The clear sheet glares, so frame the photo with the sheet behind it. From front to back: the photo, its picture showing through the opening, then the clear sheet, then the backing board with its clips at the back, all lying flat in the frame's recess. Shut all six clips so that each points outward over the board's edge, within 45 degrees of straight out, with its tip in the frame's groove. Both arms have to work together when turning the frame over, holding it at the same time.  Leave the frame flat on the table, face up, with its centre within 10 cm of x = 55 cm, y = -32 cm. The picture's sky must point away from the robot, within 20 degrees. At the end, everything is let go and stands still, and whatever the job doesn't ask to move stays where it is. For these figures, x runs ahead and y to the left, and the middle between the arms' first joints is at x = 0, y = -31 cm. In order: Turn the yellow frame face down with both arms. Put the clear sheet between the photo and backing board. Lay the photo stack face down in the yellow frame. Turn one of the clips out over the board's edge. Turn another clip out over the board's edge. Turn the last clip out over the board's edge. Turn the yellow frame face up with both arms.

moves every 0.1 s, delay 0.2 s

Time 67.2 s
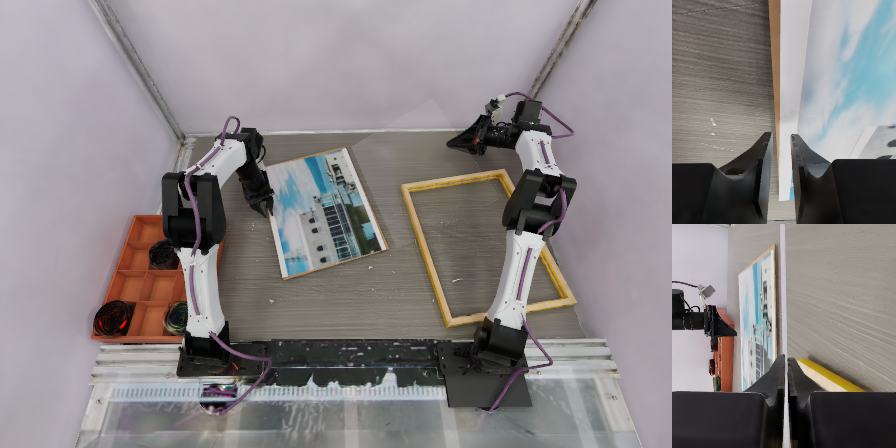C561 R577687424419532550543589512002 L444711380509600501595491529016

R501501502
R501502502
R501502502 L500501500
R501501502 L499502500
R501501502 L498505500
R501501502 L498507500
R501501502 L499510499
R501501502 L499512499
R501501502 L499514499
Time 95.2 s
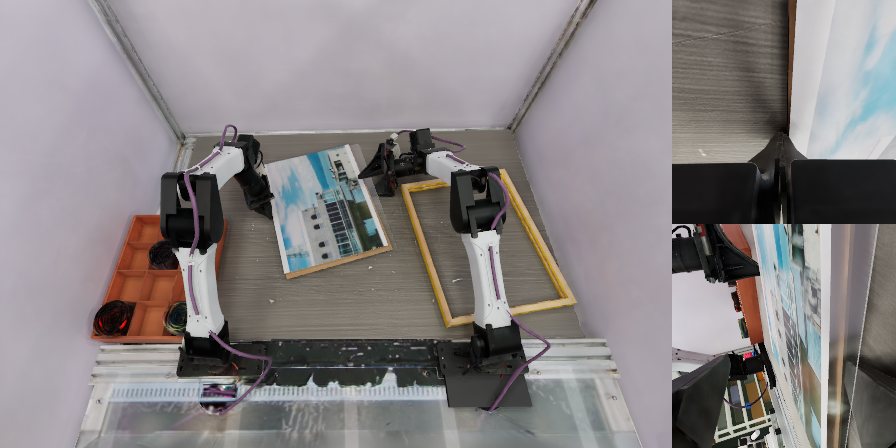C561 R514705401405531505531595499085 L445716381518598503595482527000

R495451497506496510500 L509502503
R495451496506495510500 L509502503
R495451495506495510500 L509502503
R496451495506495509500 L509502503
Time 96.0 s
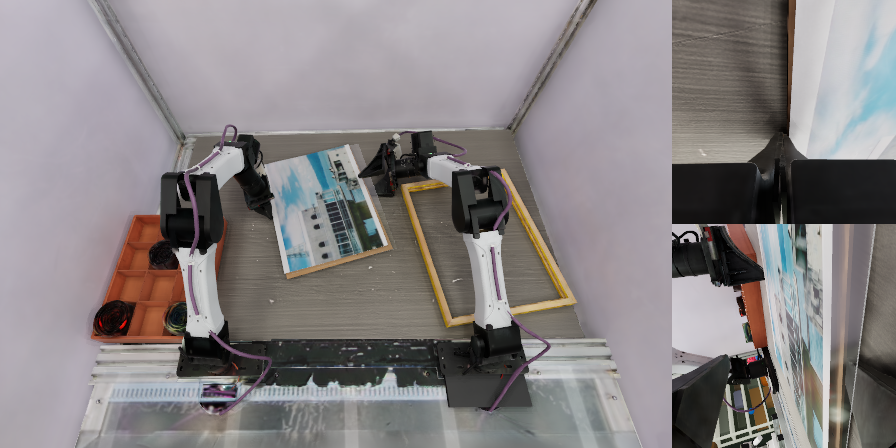C561 R514704401405529508529596498086 L445716381518598503595482527000

R497457498508495508500 L509502503
R498465499508496506500 L509502503
R500479500506497504500 L509502503
R501494501503499502500 L509502503
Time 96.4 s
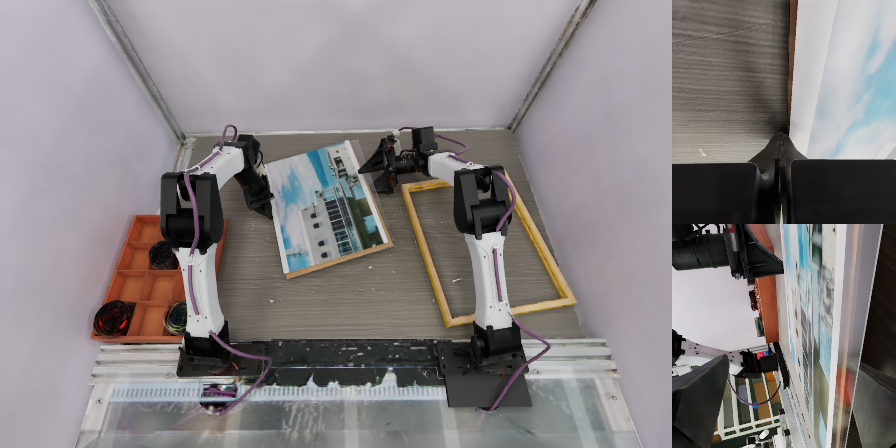C561 R512696400403523506523597501086 L445716381518598503595482527000

R502504503 L509502503
R502507504 L509502503
R503507504 L509502503
R502507504 L509502503
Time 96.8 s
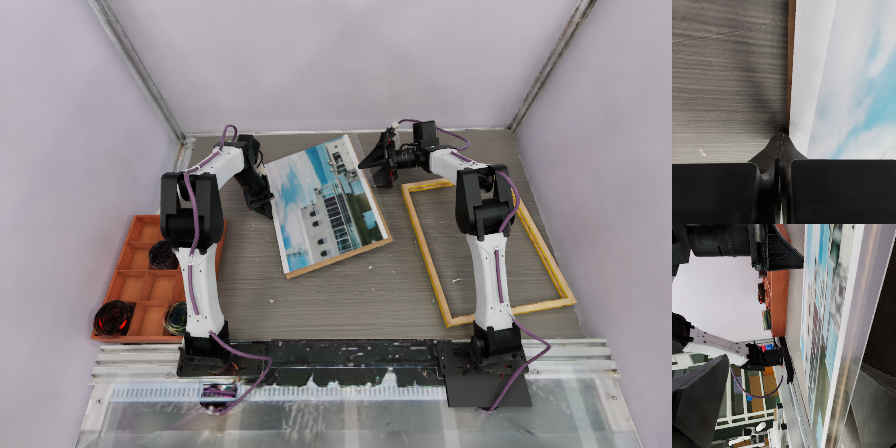C561 R512690399402520504520598505086 L445716381518598503595482527000

R502507504 L509502503
R502507503 L509502503
R502507503 L509502503
R502507503 L509502503
R501507502 L509502503
R500506502 L509502503
R500508502500504499493 L509502503
R500508503501507499493 L509502503
R499510502502515499479 L509502503
R499508502503521499483 L509502503
R499496505507526500472 L509502503
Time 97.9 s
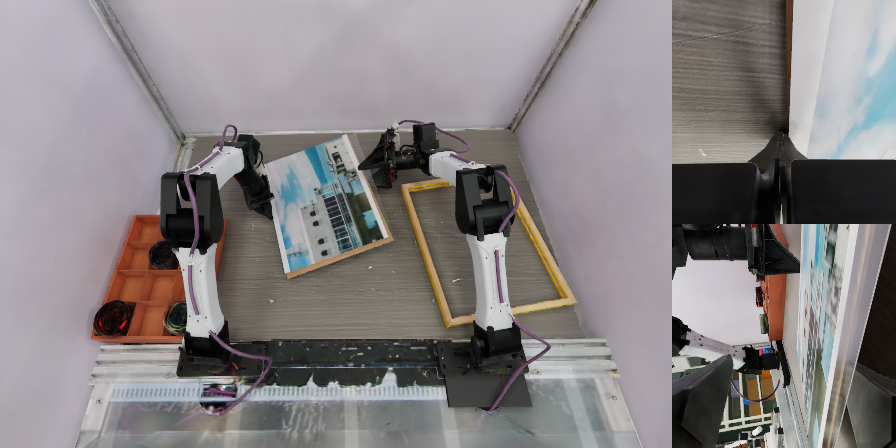C561 R512694399402520507520598505078 L445716381518598503595482527000

R498478513513528502483 L509502503
R496468517517530502473 L509502503
R494467516517530503483 L509501503
R493472514515526503473 L509502503
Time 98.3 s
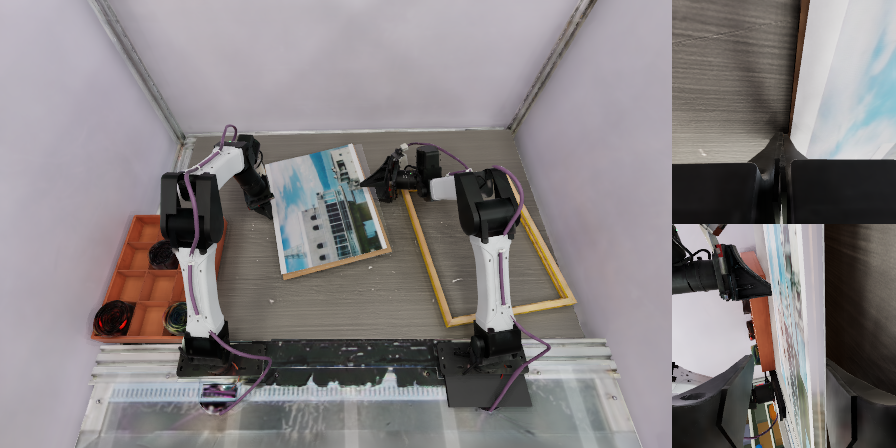C561 R514704397407524527524597497047 L445716381518598503595482527000

R491476512513522503483 L509502503
R492478509511515503479 L509502503
R496480508509511502488 L509502503
R499480507508507502485 L507499502
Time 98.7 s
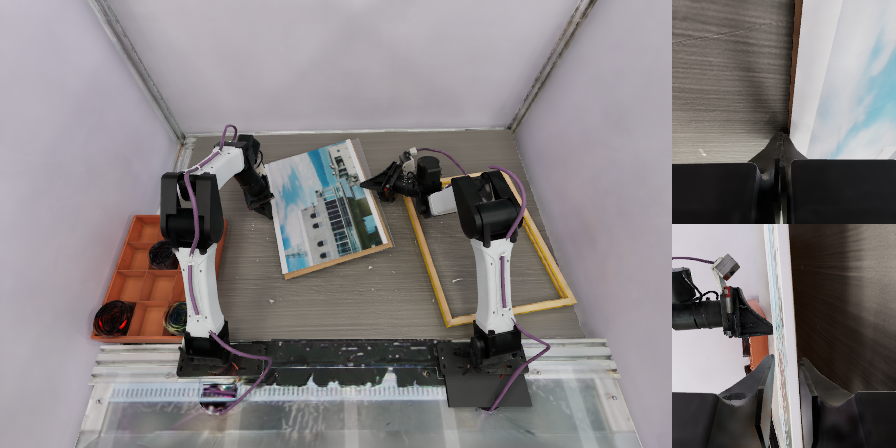C561 R513704399415521549524597499016 L445716381518598503595482527000

R500483505506505502492 L505497502
R502487503504505500494 L499490500
R503489502504505499495 L494482498
R510483499505505496495 L492468494502498496500
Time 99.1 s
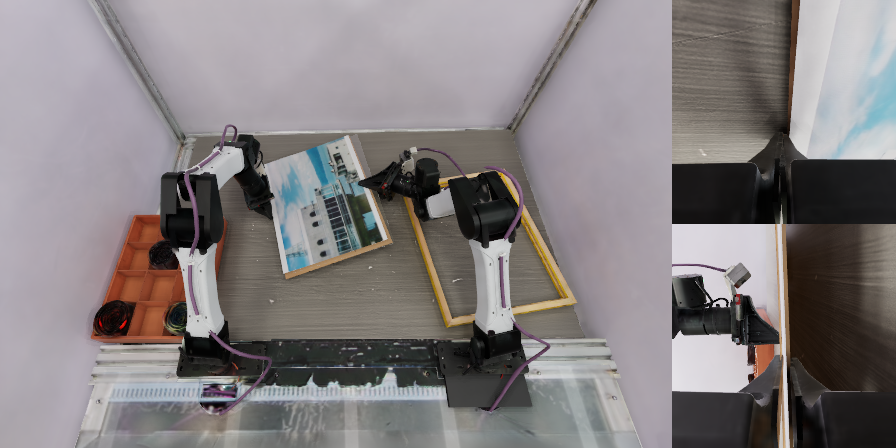C561 R512702400416517552521598503006 L445716380518598503595482527000

R517476496505505494495 L491454490503498494500
R518475496506505494495 L493452491505497494500
R526468492506504491495 L498436490509496492500
R535464490506504488495 L505425488512496490500
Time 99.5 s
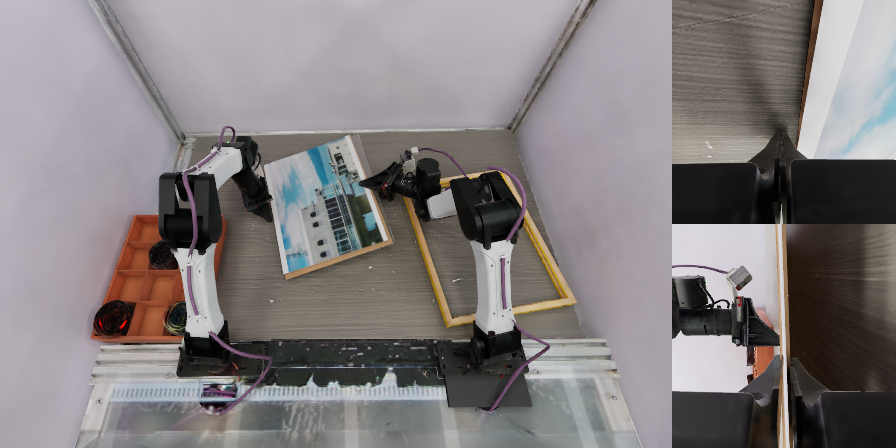C561 R513700399417518553523597503006 L444715378518598501594482528000

R541462487506504486495 L513430477513495488500
R542460486506504486495 L519440470513495488500
R533468486505503488495 L520455471511494489500
R527471483504502489495 L522465475511494489500
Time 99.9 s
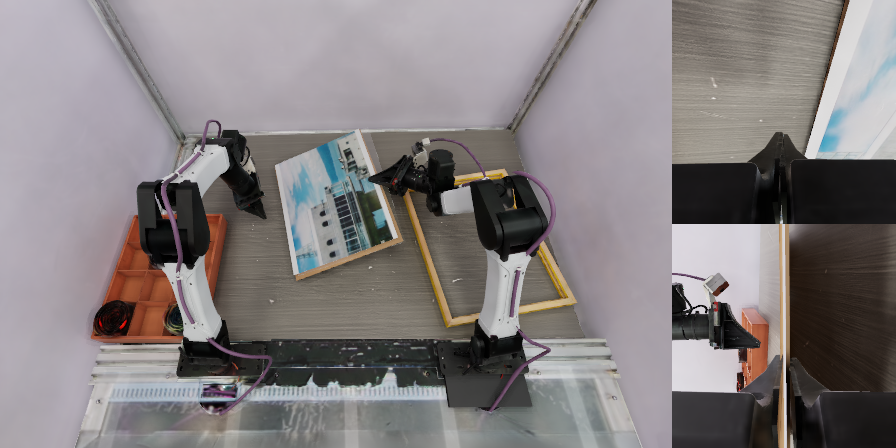C561 R520691397420523555533594508005 L443702372523597507593476529000

R525470482504501489495 L527470477513494489500
R525469482504501489495 L528472475513494489500
R527465482505501488495 L530468475514494488500
R528464482506502488495 L530467478515494487500
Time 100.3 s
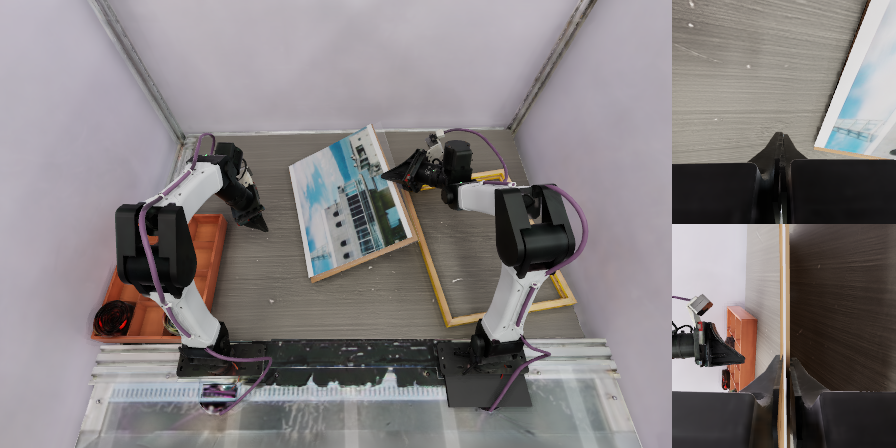C561 R528684393423531556543590510005 L448698358528595511590470531000

R525464482506501488495 L529469479515494488500
R524461482506501488495 L529471476514493488500
R524459483507501487495 L529472475513493487500
R523458485507502487495 L528473476513493487500
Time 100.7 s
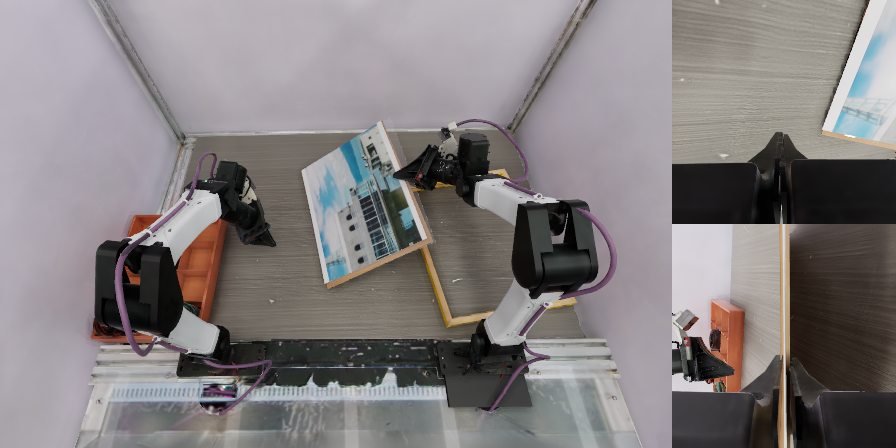C561 R535677388427538557553584512005 L454695347533592519587462531000

R522457483508502486495 L528473475512493487500
R521455482508502485495 L529473475512493487500
R519456481508501486495 L527474475511493488500
R518455479508501485495 L528476476511492488500
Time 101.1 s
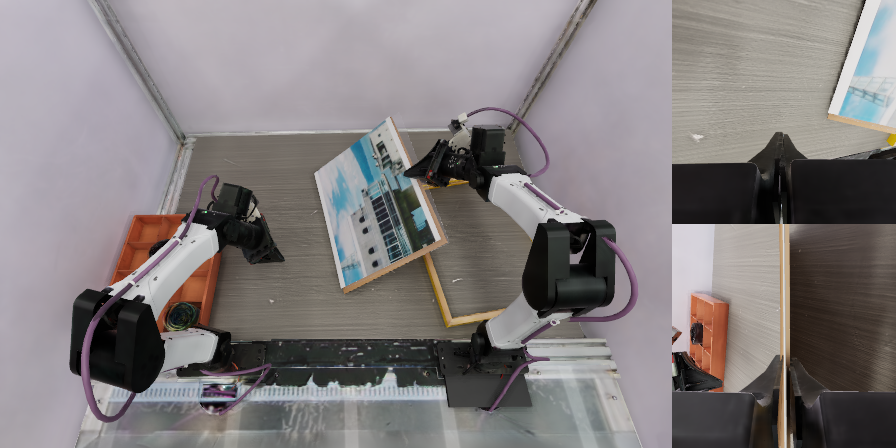C561 R540669383432545559563576515005 L461692335538588527584454530000

R517456478508501484495 L529478477511491488500
R515459478507502485495 L528481481510491489500
R511461477508502484495 L533484487510490488500
R507462476508501483495 L538486494510488488500
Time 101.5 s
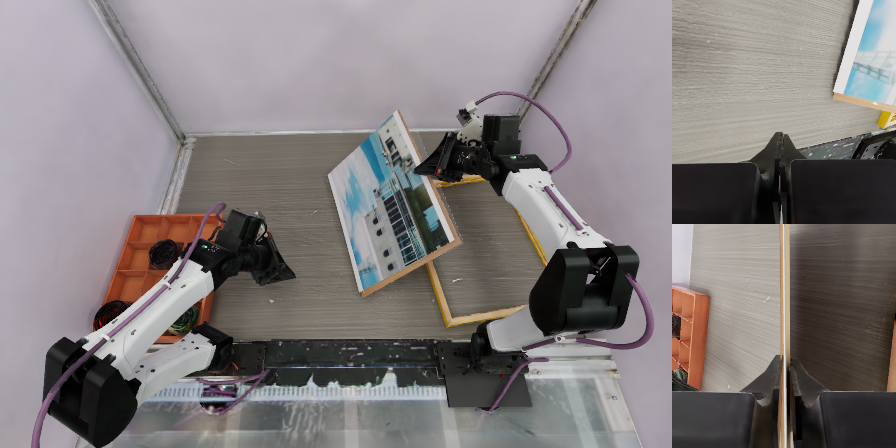C561 R544660378439552560574565518005 L469690323544583533580447527000

R504465477508501484495 L539488498510488488500
R500466477508500484495 L542487501511487486500
R499467478509501484495 L544484505512486485500
R500468480509502484495 L545484506511487484500
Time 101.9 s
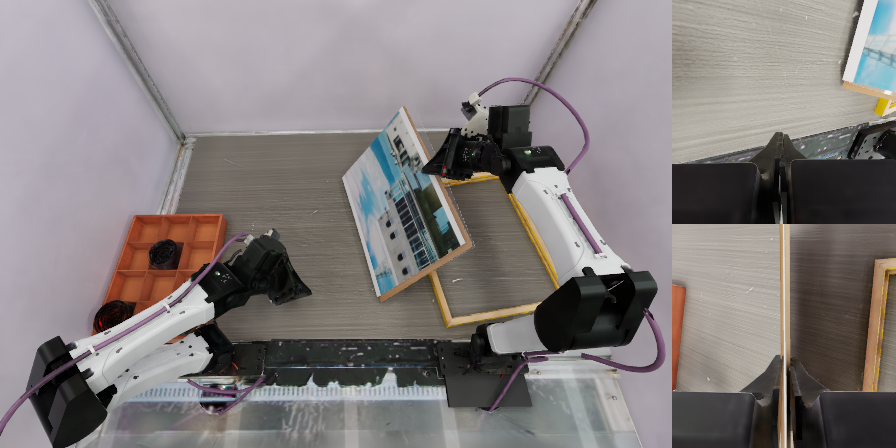C561 R546652372448558562583552521005 L479693314547580537578443525000

R497469481510502483495 L547484506511487484500
R496469482511503483495 L549483506511486483500
R496471484511503483495 L548481505511487482500
R493472485511504483495 L550480504511487481500
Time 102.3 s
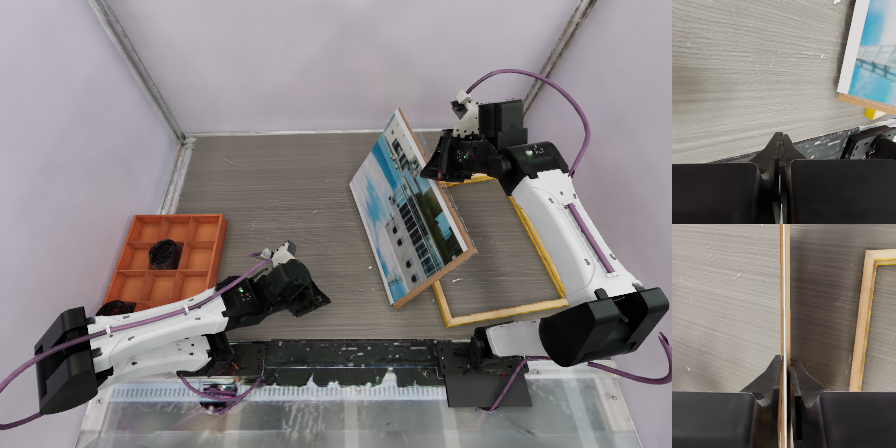C561 R543648366456564563589538524005 L490696310548576544575438523000

R492473487512505483495 L550479504511487480500
R492474489512505484495 L550478503510488481500
R493476492512506486495 L552477501509488480500
R496478496511507487495 L555472502509488478500
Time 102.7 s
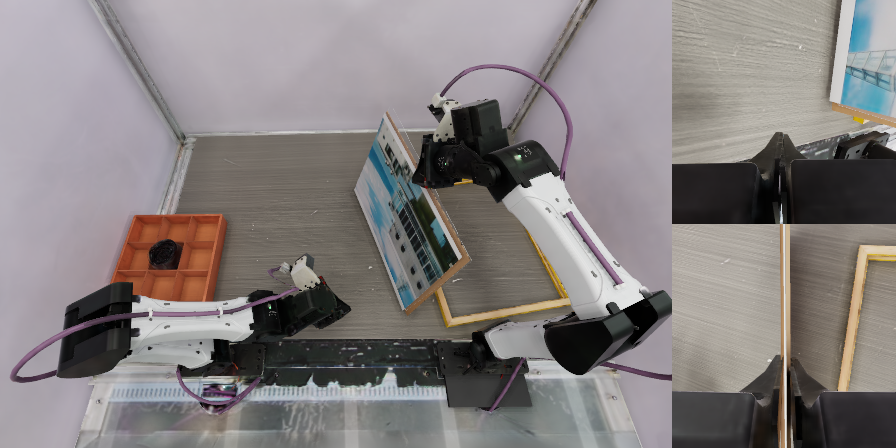C561 R536645360465568564593521529005 L502700306550570552572433521000

R498481500511508488495 L559467501509489477500
R502486504510508492495 L561465500509489476500
R505492508508508495495 L561465499509490476500
R509494509507508497495 L558467498508490477500
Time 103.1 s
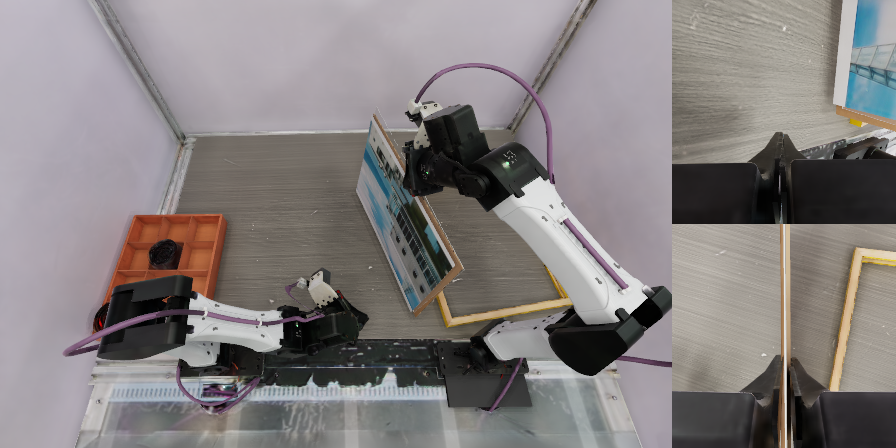C561 R531641355471569567594508532005 L513705302551563558568429518000

R508499509507508498495 L558467498508490478500
R508503509506507498495 L559467499508490478500
R507506508506506499495 L558466500507491479500
R506501508507506500495 L554466503506491480500
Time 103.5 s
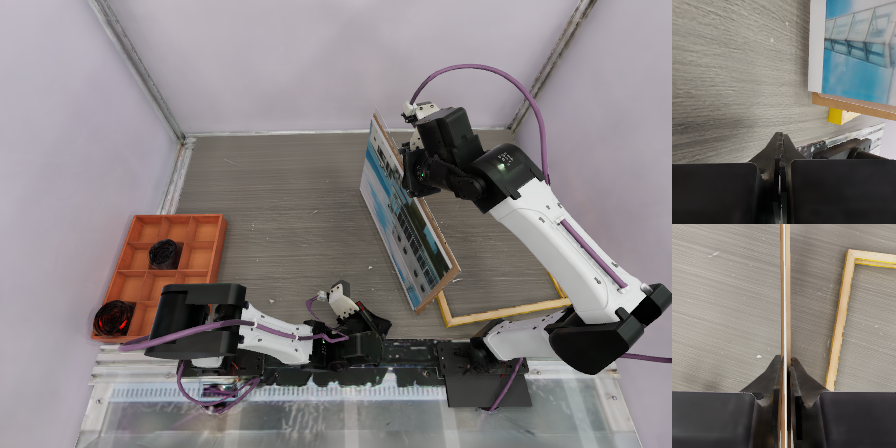C561 R531642355475569568595505531005 L526706299554554565561422515000

R505495509508506501495 L547466506505492481500
R505495509507505501495 L542465507505493482500
R505496508507505501495 L537467506504494484500
R505497508507505501495 L532468504504495486500
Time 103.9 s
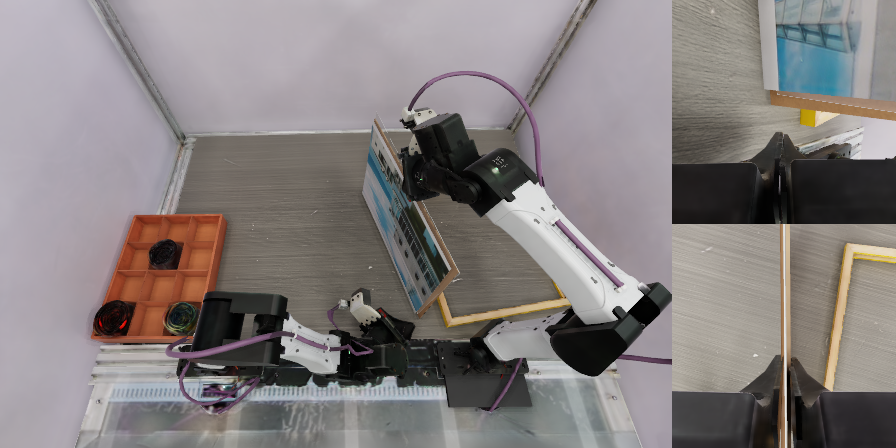C561 R532645355476569568595504530005 L539706298555545570553416512000

R505497508507505501495 L527468503503496488500
R505497508506505500495 L523469503503496489500
R504497508506505500495 L521470503503496489500
R504497508506505500495 L522471503503497489500
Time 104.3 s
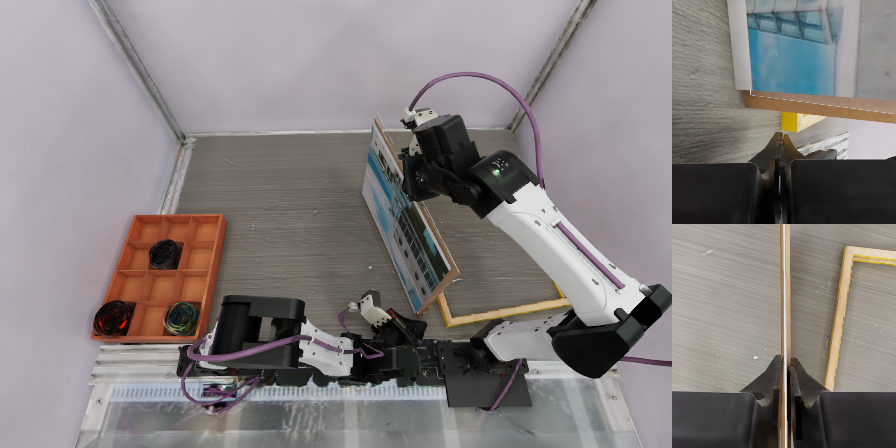C561 R532645355475568569595504530005 L546705298556541572549413511000

R504497508506505500495 L522472503502497490500
R505497507505505500495 L522471503502497490500
R504497506504504499495 L521470503502497490500
R504497504503504499495 L517471503502497491500
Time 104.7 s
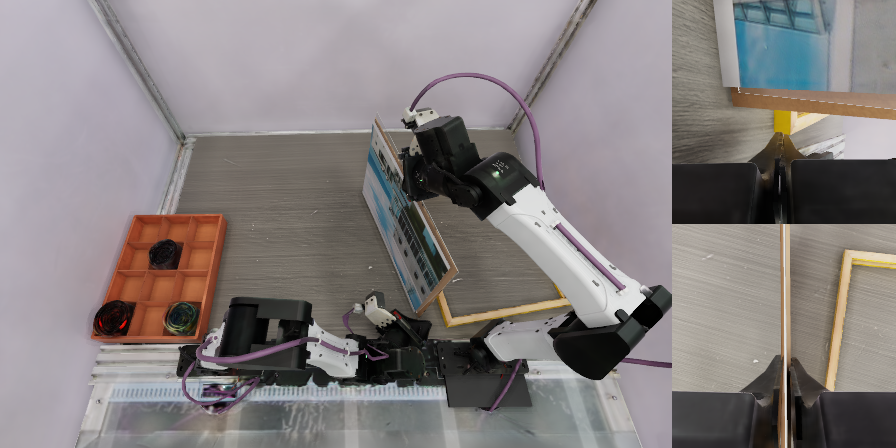C561 R532645356476567570596504529005 L548705299556538574547412510000

R504498503502503499495 L514473503502497491500
R503498502 L512473502501498491500
R502498501 L512472502501498491500
R501498500 L512472502501498492500
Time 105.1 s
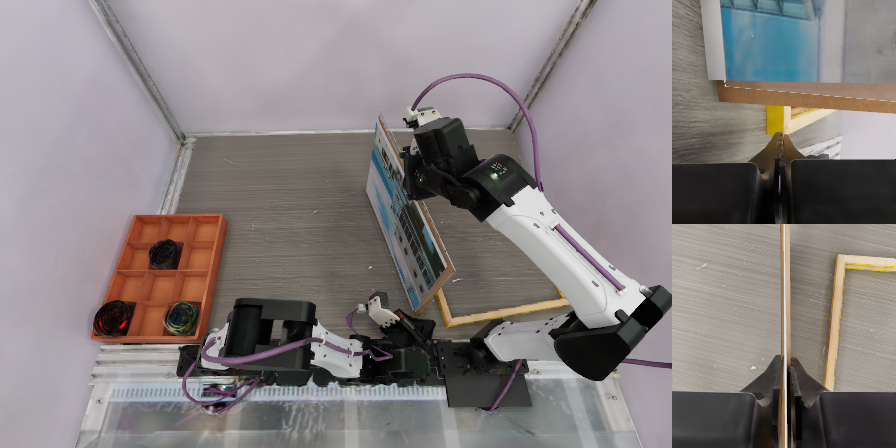C561 R532645357479565573597503526005 L550705299556537574546412510000

R500498499 L512473502501498492500
R499498499 L511475501501498492500
R499498499 L507480501500499494500
R499498499 L503487501500499496500
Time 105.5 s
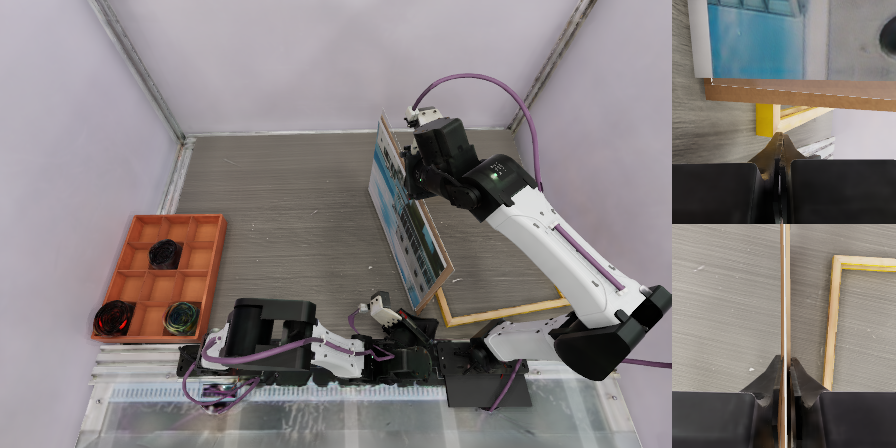C561 R533644357480565573597503524005 L552702299556535575543410510000

R499498499 L501491501
R499498499 L501491500
R499498499 L501491500
R499498499 L501492500
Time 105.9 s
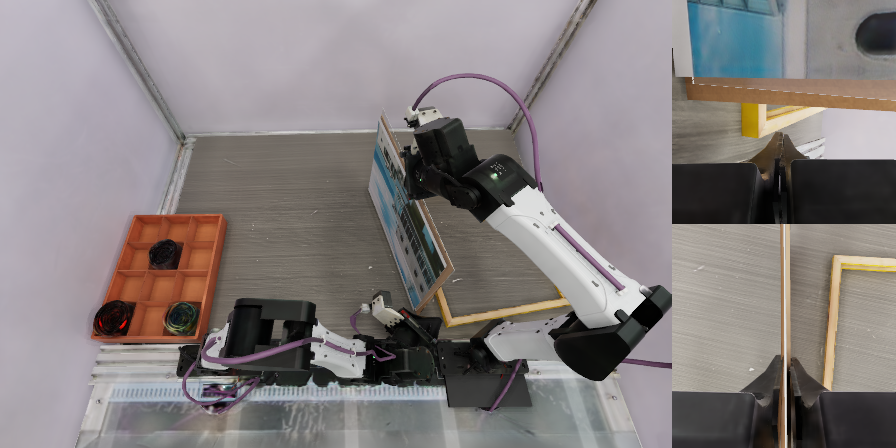C561 R533644357480565573597503524005 L553701299556533576541409510000

R499498499 L501495500
R499498499
L500502500
R499498499 L499503500
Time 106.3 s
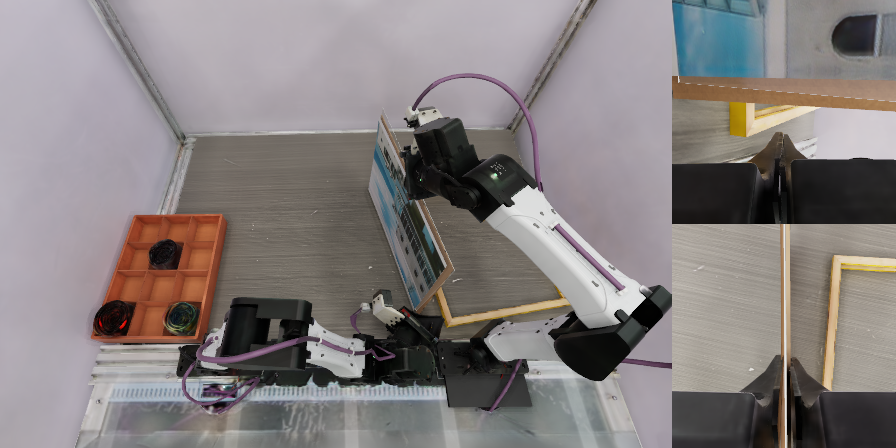C561 R533644357480565573597502525005 L553698299557532576538408510000

R499498499 L499503500
R499498499 L499503500
R499499499 L499503500
L499503500
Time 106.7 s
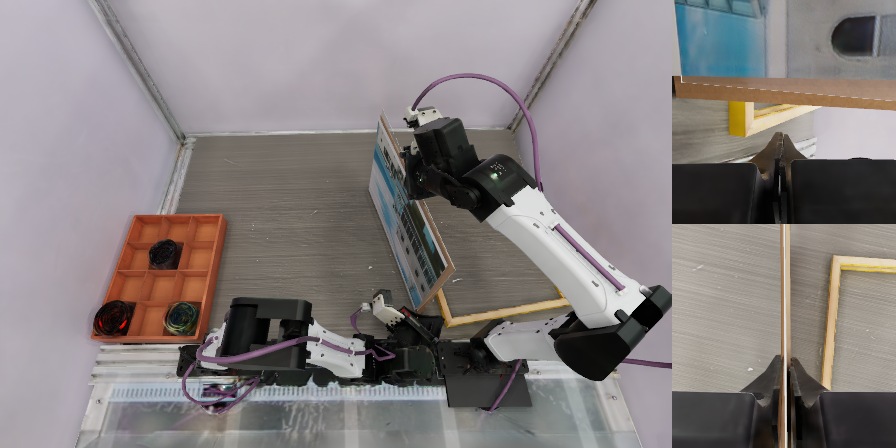C561 R533644357480565573597502525005 L554698299557532576538408510000

L499503500
L499503500
L499503500
L500502500
L499503500
L499503500
L499502500
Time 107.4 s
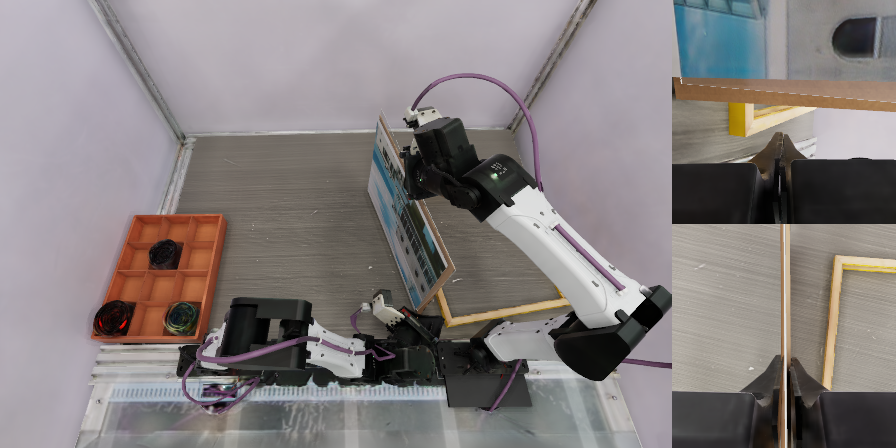C561 R533644357479565573597502526005 L554698299557532576538408510000

R500499500500500501514 L499502500
R500499500500500500508 L499503500
R500499500500500500507 L499502500
R501506498 L499502500
R502513498496500498500 L500502500
R502515498496500497500 L500502500
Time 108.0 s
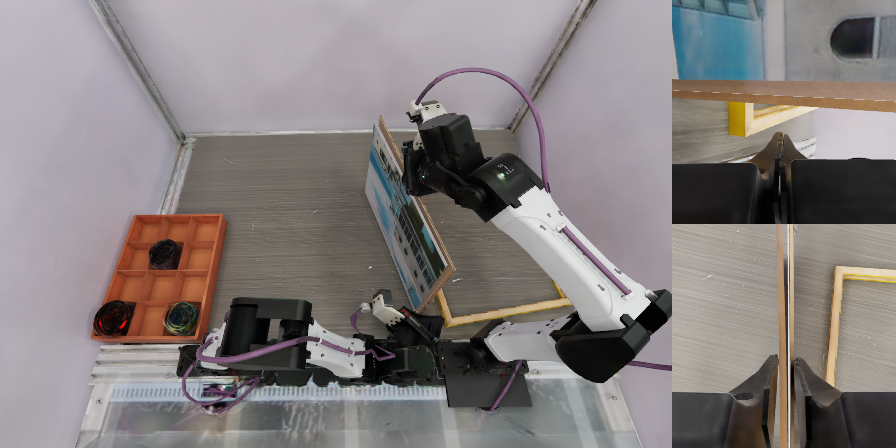C561 R532640358477562575596504526013 L554698299557532576538408510000

R501515498496500497500 L500502500
R500515500496500497500 L499502500
R500514503496500497500 L500502500
R499513509497500498500 L499502502
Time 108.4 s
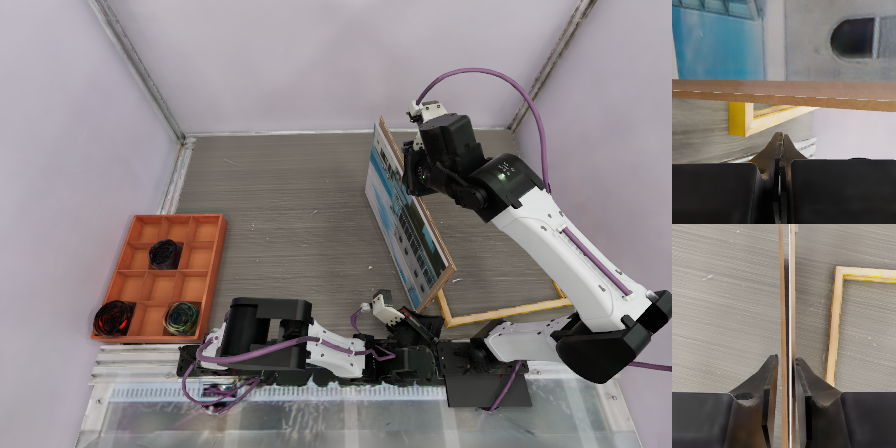C561 R532641358477562575596504526013 L554698299557532576538408510000

R497513514497500498500 L499502505
R497512518 L497502511
R497509522 L496502515
R498504522 L495502520
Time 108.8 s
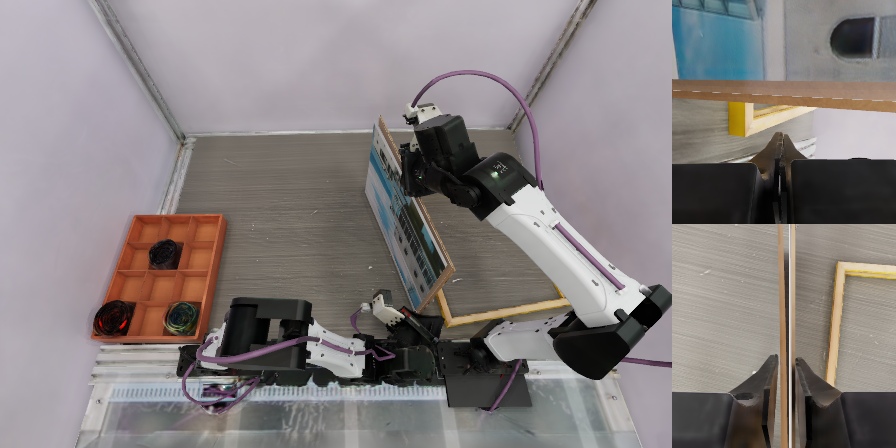C561 R532644359478564573596503526013 L554698299557532576538408510000

R497499522 L496500522
R497495518 L498497521
R497492515503499501500 L499495519
R498492511503499501500 L498494520
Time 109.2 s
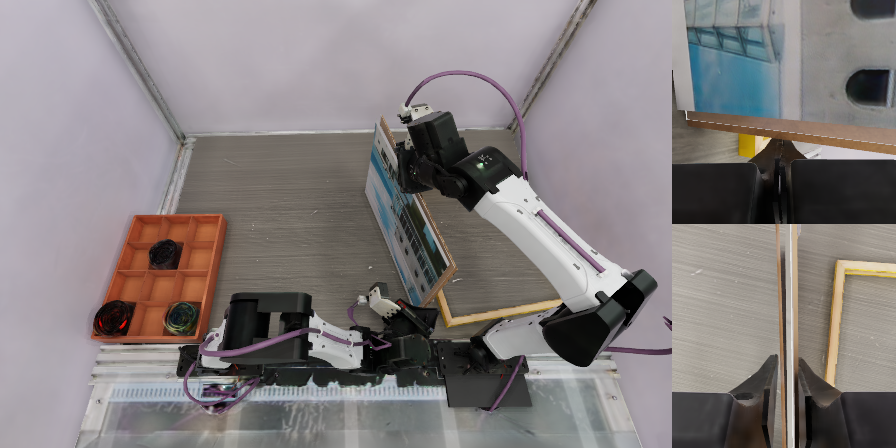C561 R531648363479567572597503525013 L552700305555533576540409511000

R499493509 L497494522
R500494508 L496493521
R500494508 L497492519
R500495507 L498492512
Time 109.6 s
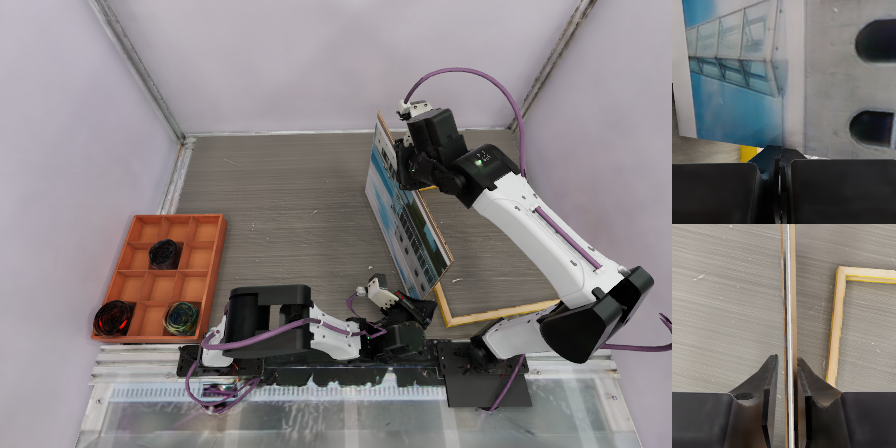C561 R531647364478566572597503526013 L551701310556534575540409511000

R500495507 L500491506
R499497504 L499491497
R500498502 L499490489
R499499500 L486489482
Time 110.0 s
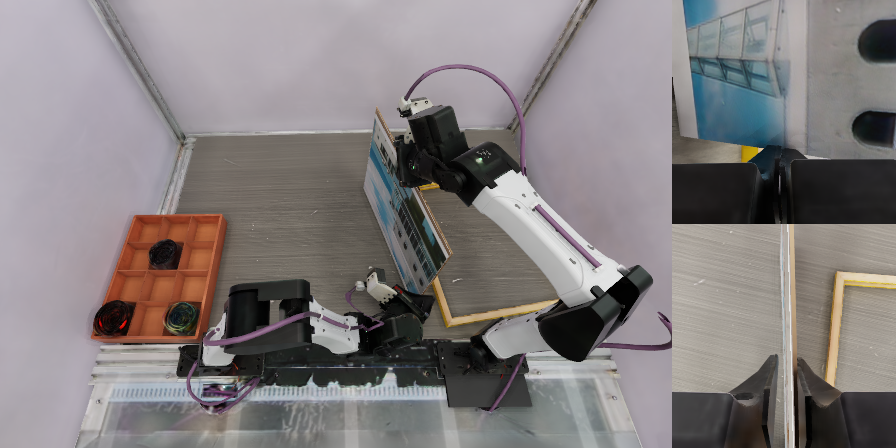C561 R531646366478565573597503526013 L551701312556534575540409511000

R498500499500500499500 L473486478
R497500499 L472486482
R490501497501500496500 L469482487501498497500
R483503494502500492500 L466483490501497497500
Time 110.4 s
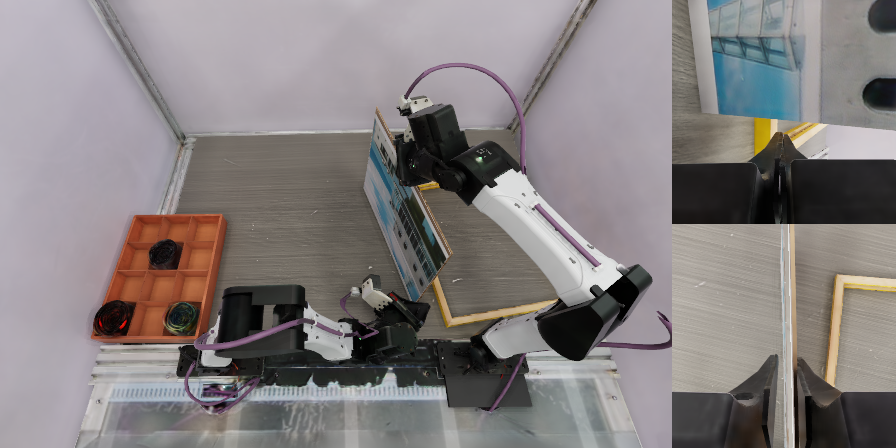C561 R531646366478564573596503526013 L546701307557535574542410510000

R478504492502501490500 L457487488501498498500
R484504493501501491500 L468488491501498498500
R482506491502503487500 L472489492501498497500
R479508489503505483500 L473491493501497498500
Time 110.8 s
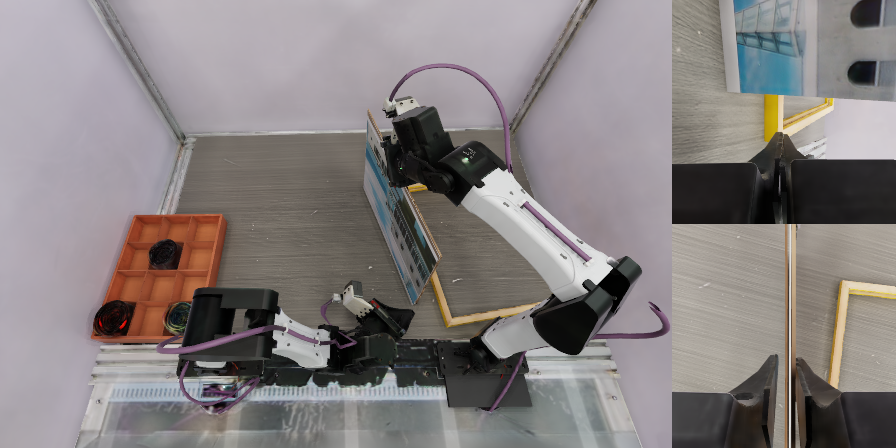C561 R524646366478564574596498529013 L535697303558534574541409510000

R480509488503505483500 L473495494
R474513485503505481500 L481494496
R479515486504507479500 L490494500501497499500
R488511490505508481500 L493499502
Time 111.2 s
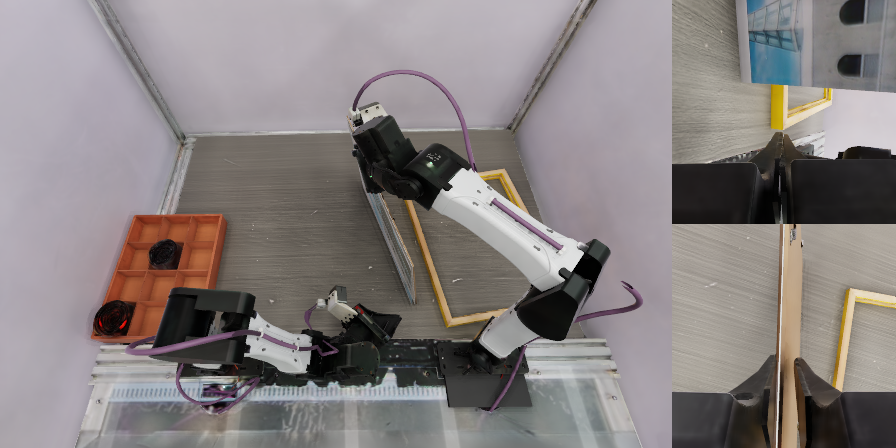C561 R513647364483563576594487532013 L528695300558533574540409510000

R489513489505507481500 L494500502
R493512489505507482500 L495499501
R501509492504508484500 L495499501
R506508494504507487500 L495499501
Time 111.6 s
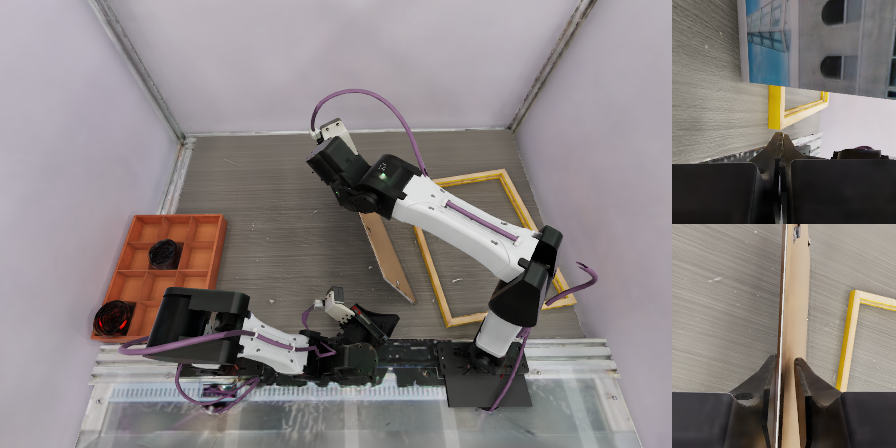C561 R502651361492562578591473531013 L527695300558533575539409510000

R513504495503506490500 L496499501
R516500495503506492500 L498498501
R517500496502506492495
R516500496502505493495
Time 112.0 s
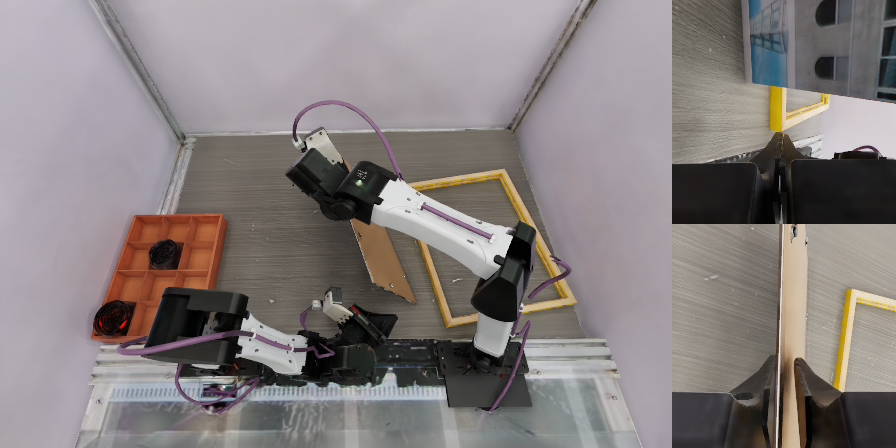C561 R498653360497561579589466529013 L526695300557533576539409510000

R515500496502505493500
R513501496501504494500
R512501496501504494500
R510502496500503495500
